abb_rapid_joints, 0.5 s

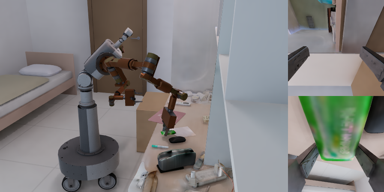R joints 75 15 -57 -98 99 70 30, 576 -593 41, -20 -2 -98, 8 -100 0, 48. L joints 29 70 16 -99 75 114 -15, 494 187 1, 99 -11 0, 0 -1 -100, 72. Base. Camera 273 -2119 861, 10 93 -34, 99 -11 0
T_ROB_R: MoveAbsJ [75.0,15.4,-56.7,-98.3,99.5,70.1,29.8], vmax, fine, tool0;
T_ROB_R: g_MoveTo 47.8;
T_ROB_L: MoveAbsJ [28.7,70.3,15.9,-98.6,75.4,114.1,-15.1], vmax, fine, tool0;
T_ROB_L: g_MoveTo 72.4;
Set_base [0.0,0.0,0.0];

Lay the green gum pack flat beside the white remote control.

T_ROB_R: MoveAbsJ [78.9,14.2,-56.6,-99.1,99.7,74.0,29.8], vmax, fine, tool0;
T_ROB_R: g_MoveTo 42.8;
T_ROB_L: g_MoveTo 72.2;
